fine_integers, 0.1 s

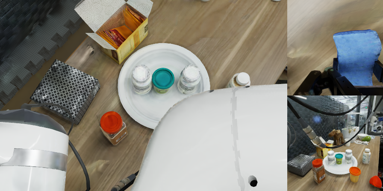R 554 477 59, -4 0 -100, 48 88 -2, 55. Camera 361 354 736, 23 -23 -95, -69 -72 0
55393,47730,5884,-7674,-30107,138,5511

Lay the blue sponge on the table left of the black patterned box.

56666,48670,3909,-8126,-30309,-55,1534
